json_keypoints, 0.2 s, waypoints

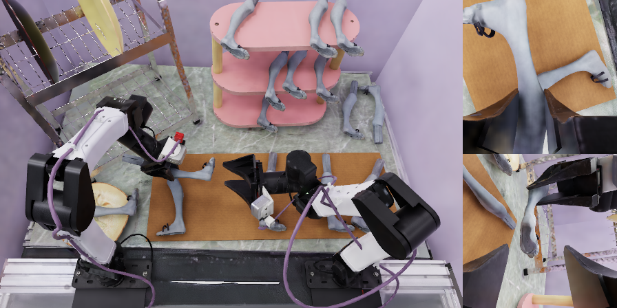R 221 5 157, -4 100 -9, 29 10 95, 66. L 242 154 133, -23 -70 -68, -95 31 0, 30. Camera -184 19 944, 52 -2 -86, 0 -100 3
{"right": {"points": [226.0, -114.4, 167.7, 208.7, 0.9, 116.0, 233.8, 9.1, 198.2]}, "left": {"points": [269.0, 237.6, 214.6, 218.4, 161.8, 132.8, 265.5, 146.5, 132.8]}}

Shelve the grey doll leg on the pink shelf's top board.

{"right": {"points": [223.3, -114.4, 164.2, 206.0, 0.6, 111.4, 232.5, 9.4, 194.4]}, "left": {"points": [258.9, 234.9, 215.0, 219.4, 148.4, 141.2, 238.4, 142.0, 141.2]}}
